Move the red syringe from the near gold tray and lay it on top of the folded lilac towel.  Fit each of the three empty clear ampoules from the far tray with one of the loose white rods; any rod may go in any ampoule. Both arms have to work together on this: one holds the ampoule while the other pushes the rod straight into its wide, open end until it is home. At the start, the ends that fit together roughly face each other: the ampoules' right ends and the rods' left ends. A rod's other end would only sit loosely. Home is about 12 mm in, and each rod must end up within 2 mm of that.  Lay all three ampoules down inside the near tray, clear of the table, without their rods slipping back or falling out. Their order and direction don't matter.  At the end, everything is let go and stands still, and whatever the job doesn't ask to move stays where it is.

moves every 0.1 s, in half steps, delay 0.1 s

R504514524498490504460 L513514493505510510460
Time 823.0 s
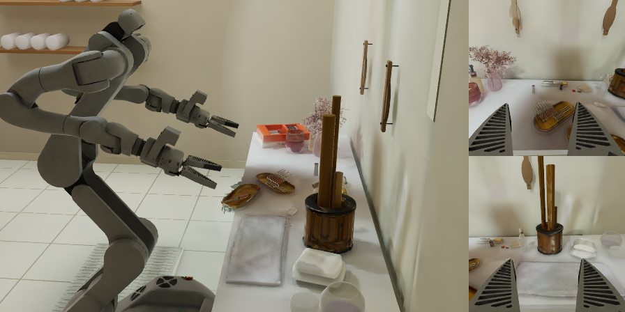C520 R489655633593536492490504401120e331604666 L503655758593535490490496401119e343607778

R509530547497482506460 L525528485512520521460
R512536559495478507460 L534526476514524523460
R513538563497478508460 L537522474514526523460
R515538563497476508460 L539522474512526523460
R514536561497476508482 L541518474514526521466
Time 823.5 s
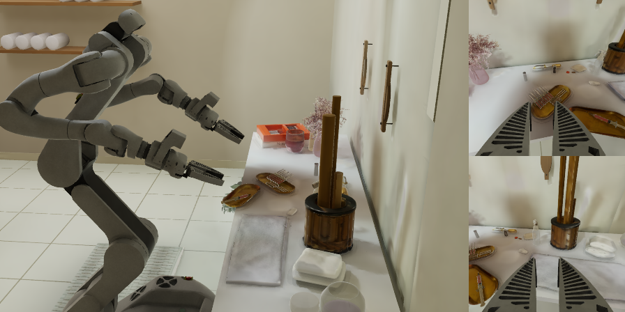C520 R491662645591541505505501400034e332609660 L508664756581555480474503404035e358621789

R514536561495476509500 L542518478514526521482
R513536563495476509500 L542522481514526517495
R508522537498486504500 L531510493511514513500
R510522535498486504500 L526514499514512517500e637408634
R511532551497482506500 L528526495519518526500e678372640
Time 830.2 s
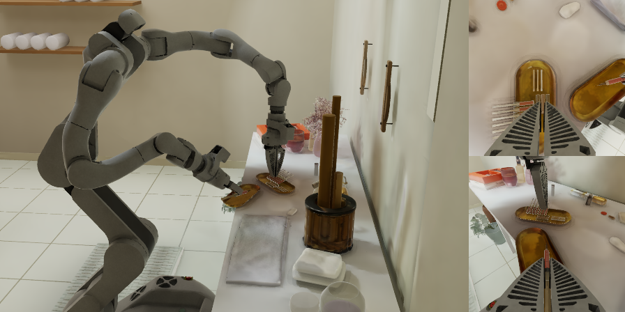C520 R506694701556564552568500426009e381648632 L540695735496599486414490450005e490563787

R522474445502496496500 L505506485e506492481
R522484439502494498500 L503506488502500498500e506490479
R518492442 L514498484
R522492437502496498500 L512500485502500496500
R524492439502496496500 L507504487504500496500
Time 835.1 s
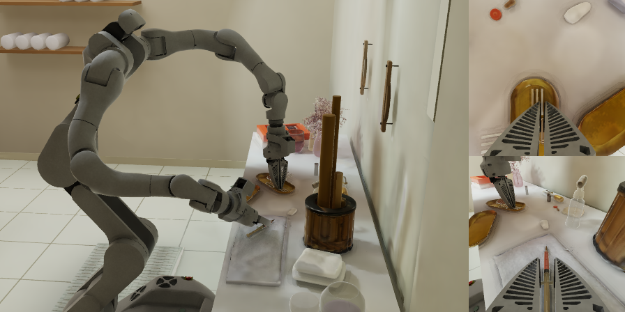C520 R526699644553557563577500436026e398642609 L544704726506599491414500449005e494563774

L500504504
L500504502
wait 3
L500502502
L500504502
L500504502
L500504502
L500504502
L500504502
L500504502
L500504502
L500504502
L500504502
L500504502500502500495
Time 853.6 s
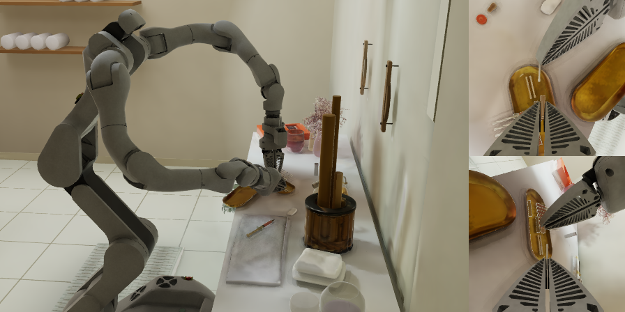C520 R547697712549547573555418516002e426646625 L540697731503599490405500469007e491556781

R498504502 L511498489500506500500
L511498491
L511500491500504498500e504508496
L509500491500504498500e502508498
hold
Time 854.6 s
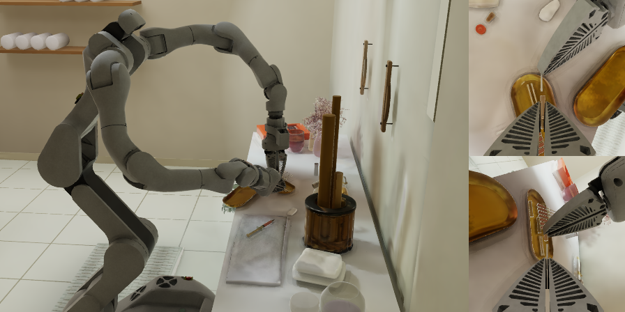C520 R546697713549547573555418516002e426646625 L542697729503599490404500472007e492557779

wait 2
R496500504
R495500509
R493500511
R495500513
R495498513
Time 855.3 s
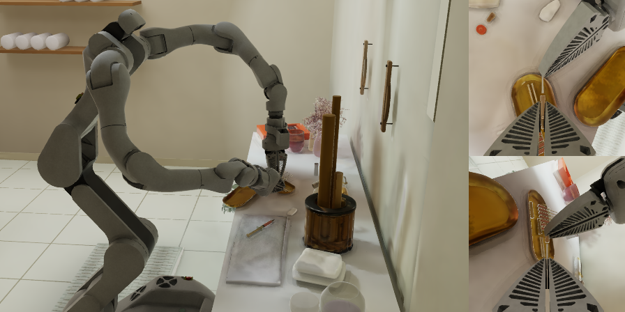C520 R546698714549547573555418516002e425646625 L542697729503599490404500472007e492557779

R497496510
R497498506
R498498504
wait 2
R497498508
R497498510
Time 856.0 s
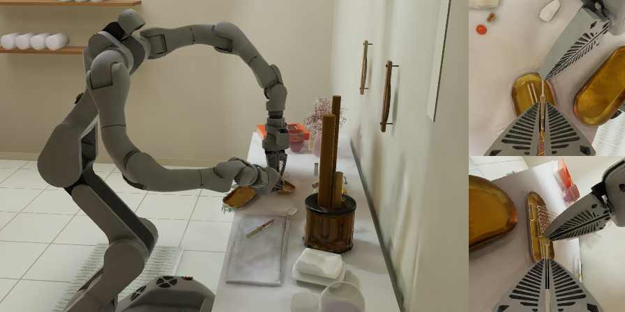C520 R545697715549547573555418516002e425647626 L542697729503599490404500472007e492557779

R497500508
R497500508
R495498513
R495498513
R497498510
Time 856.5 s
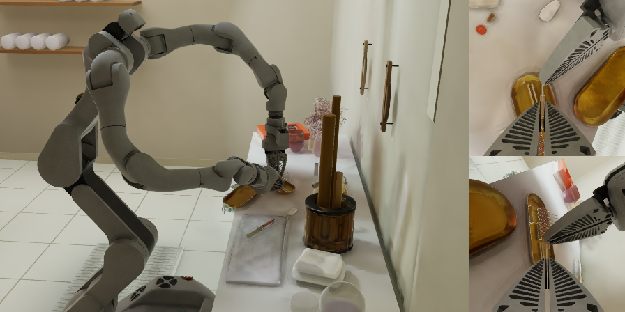C520 R545697718549547573555418516002e425647627 L542697729503599490404500472007e492557779

R497498506
R497498506
R497498506
R496498504
R496498504
R496498504
R496498504
R496498504
R496498504 L498500498500500500514
R496498504 L498500498500500500514
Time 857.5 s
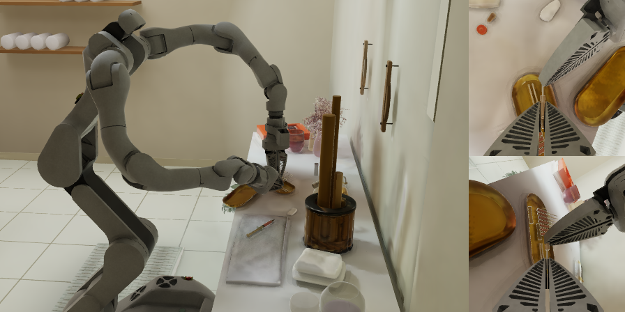C520 R545697718549547573555418516002e424647627 L542697729503599490404500472008e492557779

R498500504 L498500498500500500511
hold
hold
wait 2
R508498479
R514498460
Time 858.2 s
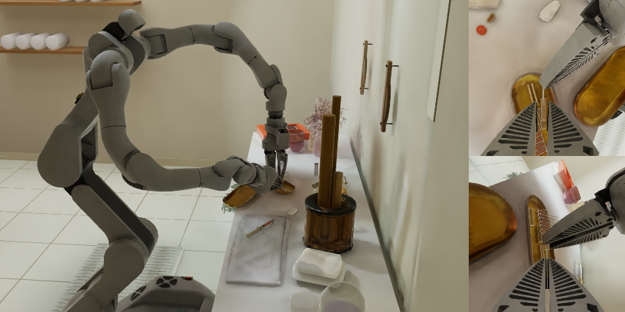C520 R544698719549547574555418516002e424647627 L542697729503599490404500472019e492557779

R510494441500508502500
R501488436499512506500
R467498455495522515500 L510502497500490500494
R445500474496530521500 L519506494500480500494
R425504490497532524500 L522516498502476500491
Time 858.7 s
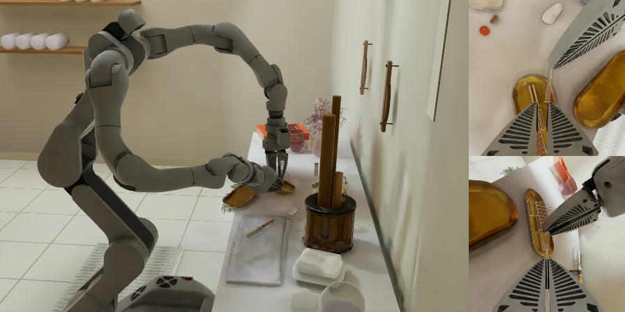C520 R541695707554552566563423509002e415648624 L543697728504599490406500466013e493558778

R419506496497532524500 L520518498502476500495
R427500496496534523500 L506526503502476502500
R431500497496534523500 L501530506500476502500
R454500503499520514500 L497524506500486500500
R462498502501518512500 L497514506
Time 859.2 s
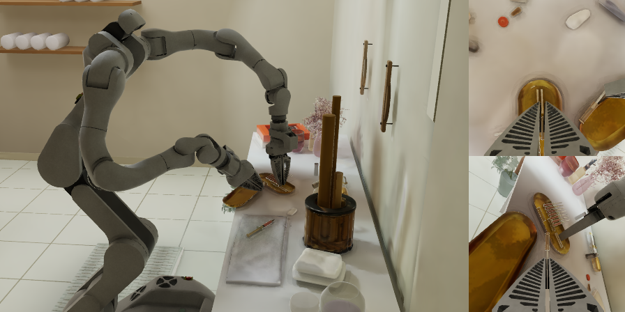C520 R525695707558564550576435495002e398651629 L547700727506599491413501450006e494563775

R461502496497520514500 L496504504
R458500502499518514500 L498502502
R474498499501514508500
R480504498501512508500
R480510498499512508500 Le501494490
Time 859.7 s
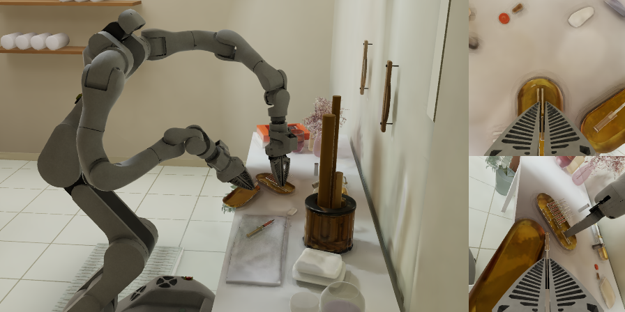C520 R517696707558570541580442485002e392652636 L546701727506599491414501449006e494563776

R482508500499512508500 Le501492490
R486506499501510506500 L508494495
R490504497501508506500
R490506497499508506500
R490506499498508504500
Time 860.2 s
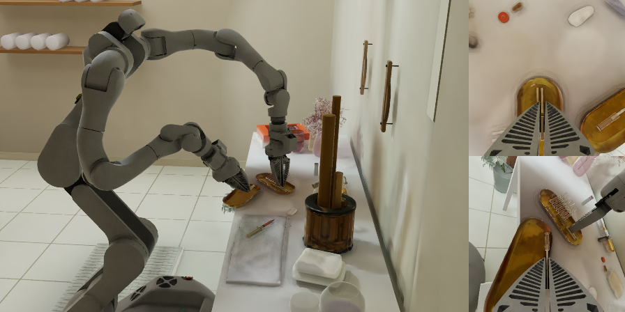C520 R513698707557574536582447480002e391652639 L546702727506599491414501449006e494563775

R494504499500508504500
R494504497500506504500e507500493
R496504496e507500489
R503498492
R505496493
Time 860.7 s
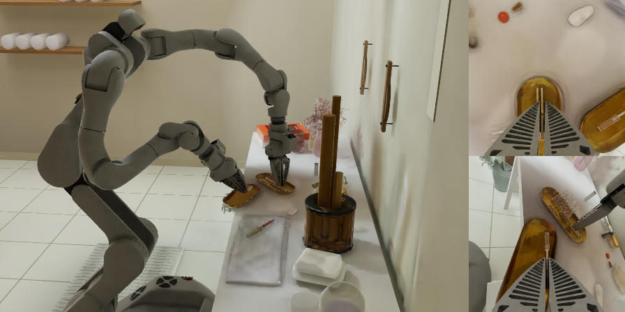C520 R511699708556575535583449477002e391652640 L546702727506599491414501449006e494563775

R503498494
R504498496
R504498496
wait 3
R502506498 L502504500
R502512498 L502506500
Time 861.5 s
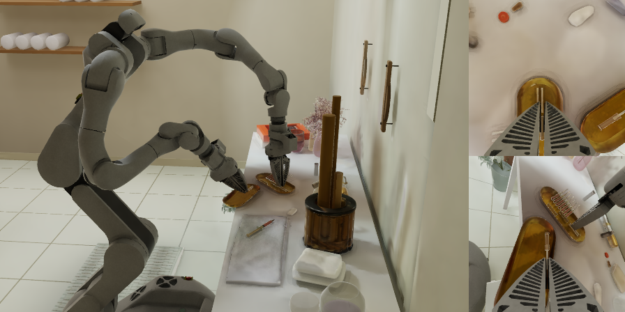C520 R512698707557575535582448476002e391652640 L546702728506599491414501449006e494563775

R500514498 L498506500
R496514500 L496508502
R496516500 L496508502
R496512500e503498488 L496506502
R496510500e503500488 L498508502
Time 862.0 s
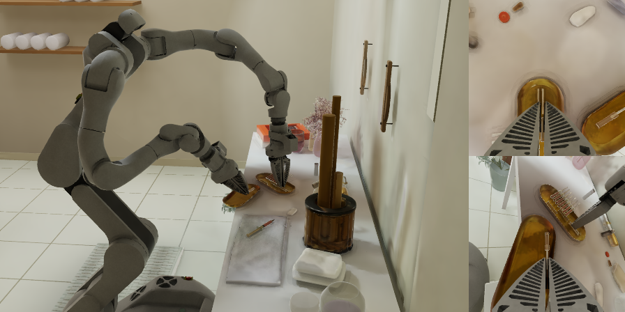C520 R512701707557575534582448476002e391652639 L546702727506599491414501448006e494563774

R498508500 L498510502
R498506502500498500510 L498510502
R496506502500498500510 L498510502
R496504500498498500508 L498508502
R496504500 L498506502
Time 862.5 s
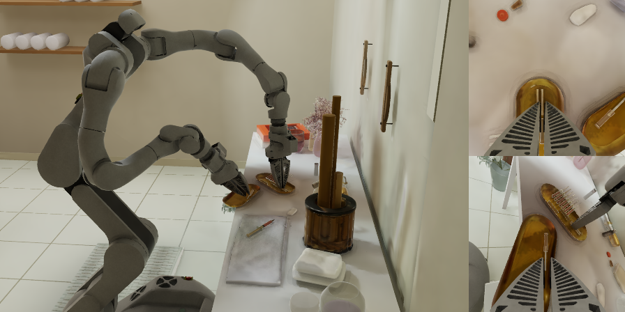C520 R512701707557574535582448476010e391652638 L546704727506599491414500448006e494564774

R496504500 L500504504
R496504502 L500504504
R498502502 L500504502
hold
hold
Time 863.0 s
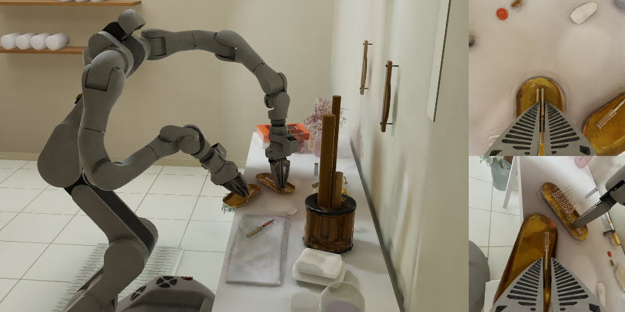C520 R512702707557575534582448477011e391652638 L546704727506599491414501449006e494564774

hold
L500500500500500502495
L500500500500500502495
hold
hold
hold
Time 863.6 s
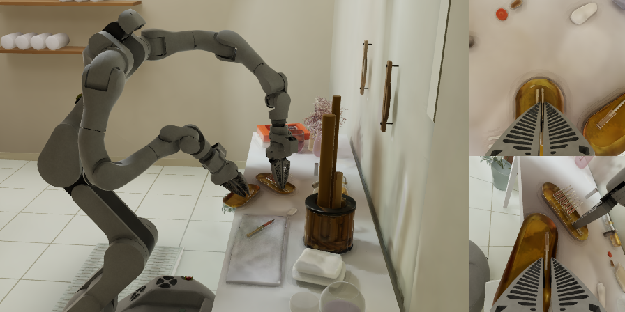C520 R512702707557575534582448477011e392652636 L546704727505599491414500449002e494564774

R504472502503488492500 L498492502500500500504
R508442503504476483500 L498484502
R536450498502474480500 L500478500500506500500
R555472502502472480500 L502476496500514500500
R574488500504472477500 L502476496500518500500
R578498498504472477500 L501474490498520498500
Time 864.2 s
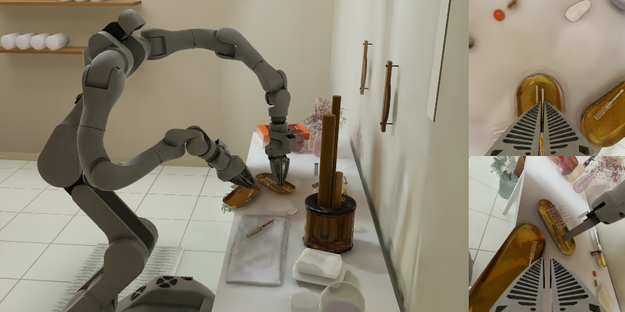C520 R519693709557566549578438492011e396650628 L545701729504600492411500454002e494562774

R576504498502472480500 L497478490498520498500
R576504498502474480500 L493480491498518500500
R554498494501486486500 L495486492498510500500
R546498497501488488500 L497488492498508498500
R545500503503484488500 L495490494500510498500
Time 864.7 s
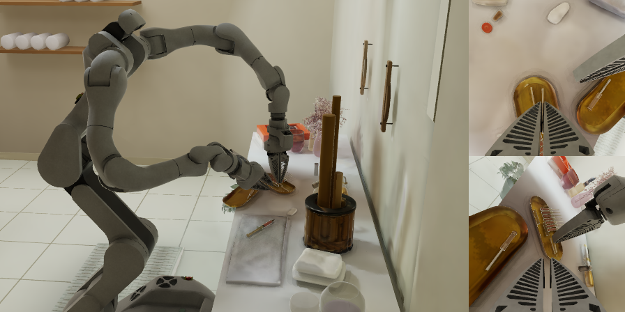C520 R535695710555556562567426507011e410648621 L544698727503600491406500467002e493558775

R545500503503484488500 L493490493500512500500
R536496500503490492500 L497492492498508500500
R525498507503492492500 L499492492
R520498514503490492500 L502494496
R516500514503492494500 L502496498
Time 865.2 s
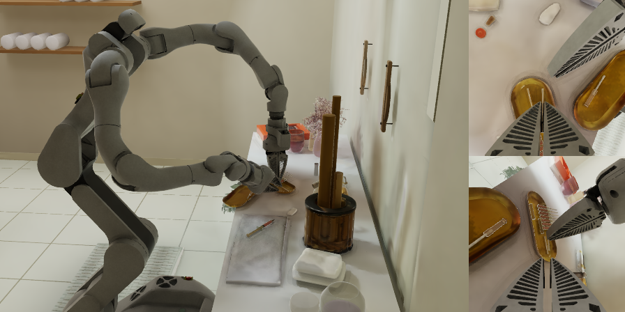C520 R542697711551551569560421513011e419647621 L542697727503599490404500472002e493556775

R517498510501494494500 L502496498
R513498509502494496500 L502496498
R513496509502494496500
R513496509504496496500
R511498511503496494500
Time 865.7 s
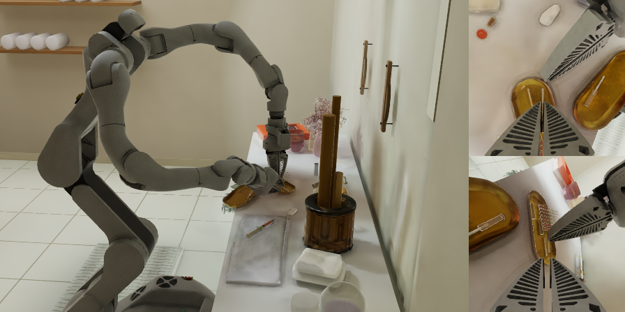C520 R545697713549549572557419515011e424646622 L543696726503599490404500472002e493556775

R509498507
R507496505
R504494504
R502496502
R502496502
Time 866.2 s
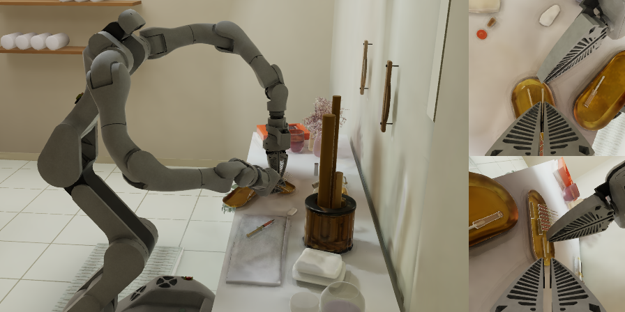C520 R546698714549547573555418516011e426646623 L543696726503599490404500472002e493556775

R502496502
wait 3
R497498512
R494498521
R492500523
R493504513
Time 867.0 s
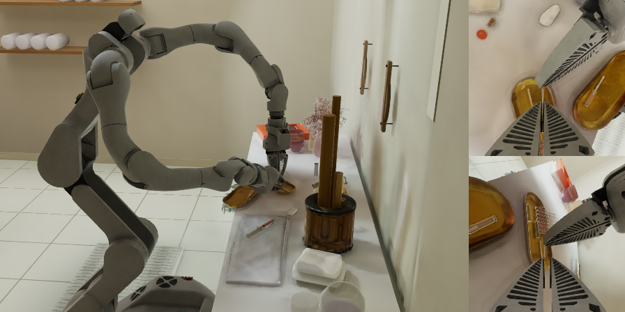C520 R546696717550546574554417515011e426646624 L543696726503599490404500472002e493556775

R493506509
R493506509
R493506511
R493506513
R491506513
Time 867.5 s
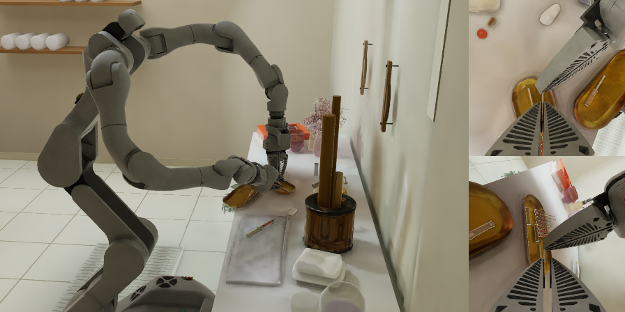C520 R545696719550546573554417515011e425646625 L543697727503599490404500472002e493556776

R490504515 L500500496
R491504513 L499500494
R496504504500498502495 L500500496
R496504500498498502495
R498500500500500502495
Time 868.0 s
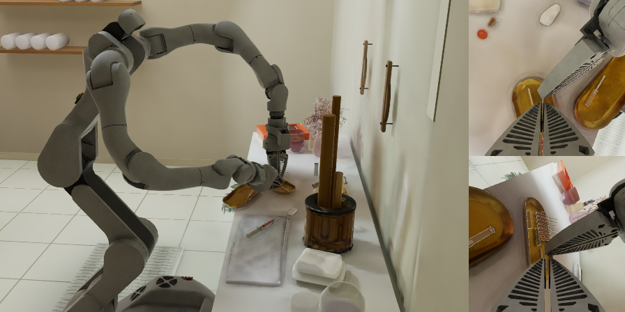C520 R544697721549547574555418516005e425647626 L543696727503599490404500473002e493556776

hold
hold
hold
R500498500500500500504
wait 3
L498500500500500500514
L498500500500500500511
L498500500500500500507
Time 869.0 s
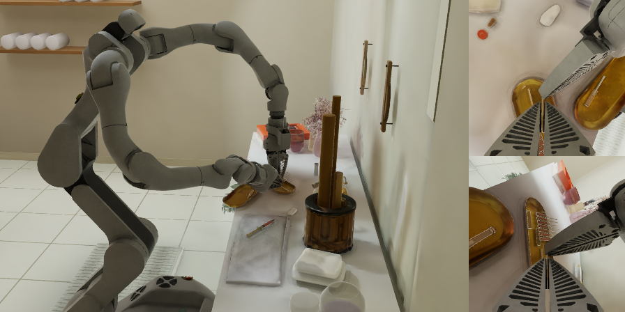C520 R544697721549547574555418515002e425647625 L543696726503599490404500472011e493556776

hold
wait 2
R506502479 L496500517
R512502459 L489500533
R518502446 L486500544501494506500
R520498446 L484500542499486514500
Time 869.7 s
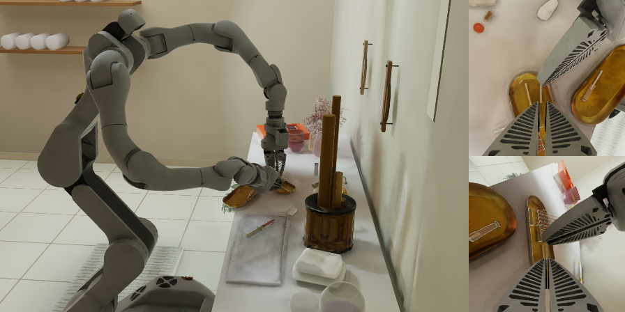C520 R545697716548547574555418516002e426646624 L540697731501599490404497471011e492556778

R515498466 L482500540500482518500
R508498485 L478502541500482518500
R506496497 L485504526499490512500
R506496497 L486506524499490510500
R506496497 L486506524499490510500
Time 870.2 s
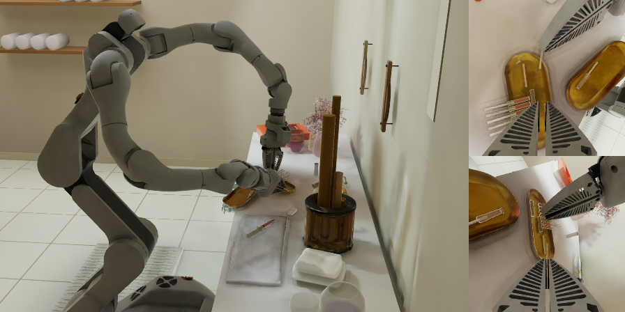C520 R546697712549547574555418516002e427645622 L535697738489599488409485460011e492557780

R504498498 L484506524501488510500
R504498498 L488506517501492508500
L491508513501494508500
L495510511501494508500
L497512510501494506500e504518498
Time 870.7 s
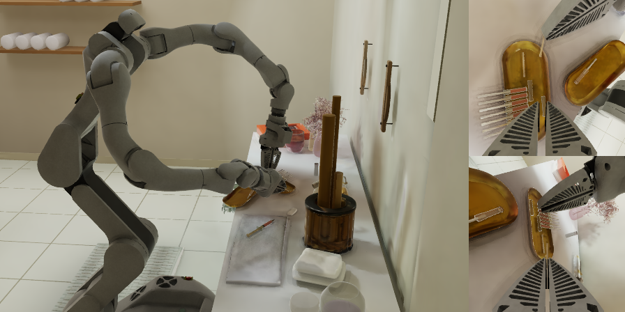C520 R547697711549547574555418516002e427645622 L533698741483598486414478454011e492559780

L495512511501496506500e502518502
L493514513501494506500
L495514513501494506500
L497508508
L499504506
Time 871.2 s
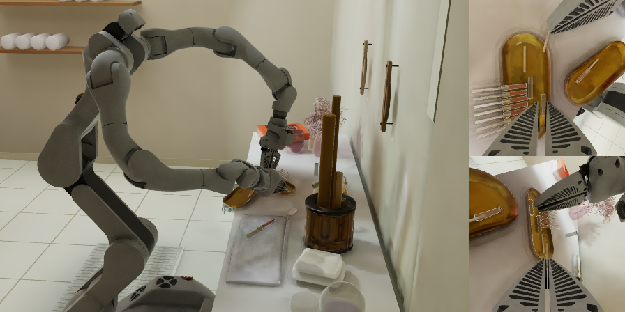C520 R547697711549547574555418516002e427645622 L532700742479597485417474450011e493562779

L501504506
L501504506
L501502506
L501502506
hold
hold
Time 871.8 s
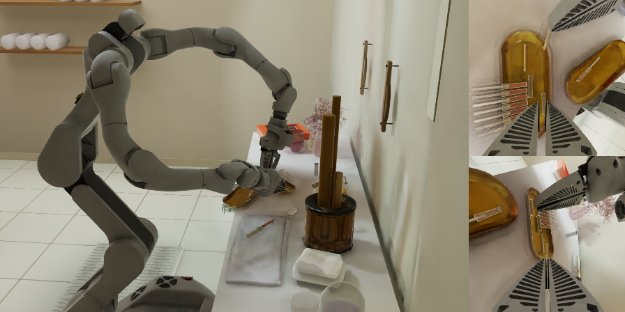C520 R547697711549547574555418516002e427645622 L531701743479597485417474450011e493562779

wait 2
L500502496
L497504492500496500500
L497506492
L495506494
L496506496
L495506494
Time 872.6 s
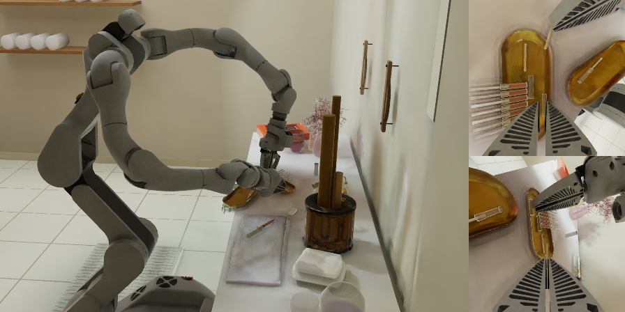C520 R547697711549547574555418516002e427645622 L531702743479597485418475449011e493563779

L497506494
L497504494
L499502494
L501500494
L501500494
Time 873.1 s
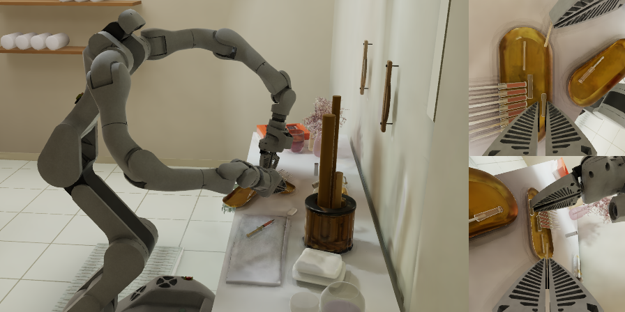C520 R547697711549547574555418516002e427645622 L531703743479597486418475449011e493564779

L499498494
L499498494
L500498496
hold
hold
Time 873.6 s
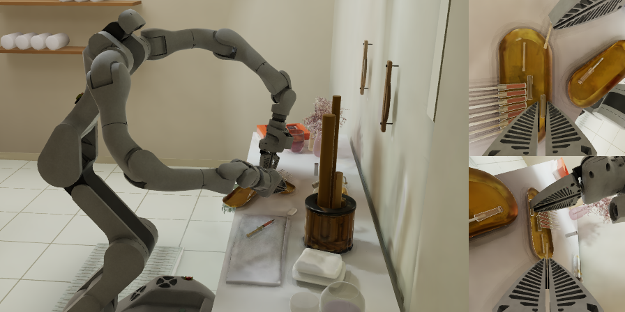C520 R547697711549547574555418516002e427645622 L531703742479597485418474449011e493564779

hold
L500502498
L498504498
L498504500
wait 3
L498504500
L498504500
hold
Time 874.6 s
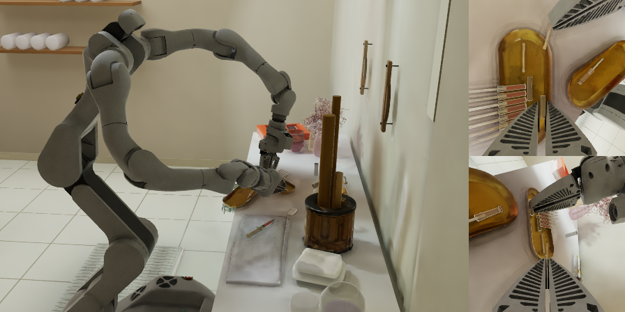C520 R547697711549547574555418516002e427645622 L531704742479597485418474449011e493564779

L500500500
hold
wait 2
L500500500500500500495
L500500500500500500495
L500500500500500500495
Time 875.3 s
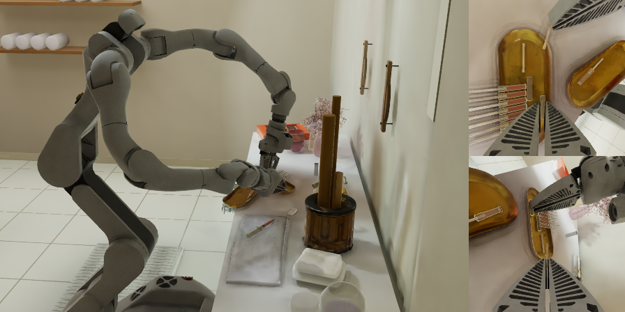C520 R547697711549547574555418516002e427645622 L531704742479597485418474449007e493564779

L500500500500500500495
L500500500500500500495
L500492500500500500504
L500482500
R498500504 L513468491505510491500
R497500506 L526460479508520481500
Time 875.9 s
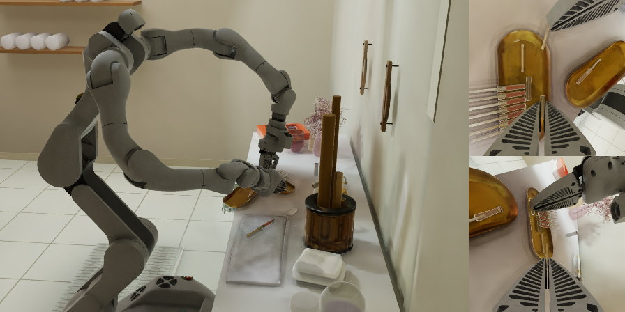C520 R547697711549547574555418516002e427645622 L531701741480597487416476451007e493562778

R497500508 L535470466508524479500
R497504508 L535484468508520481500
R495506509 L531492473508518485500
R495506507 L518494484505512491500
R495506507 L517494486503508492500
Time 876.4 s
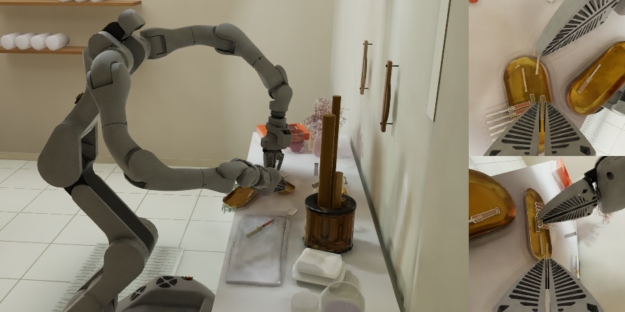C520 R547696712549546574555418515002e427645622 L537698734492600494407490464007e493558775

R494506505 L519496486503508492500
R494506505 L516496484503508494500
R494506505 L515496488503508494500
R496504504 L515496490503506494500
R496502502 L513496491503506494500
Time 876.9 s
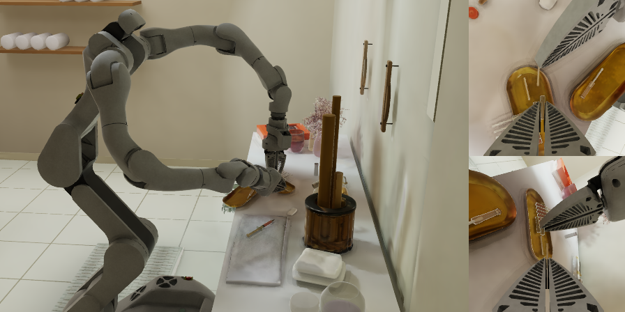C520 R547697713549547574555418515002e427645622 L540697731497600497405496469007e494558772

L513496493503506494500
L511496493503506494500
L511496493502506496500
L508496497
L506496499
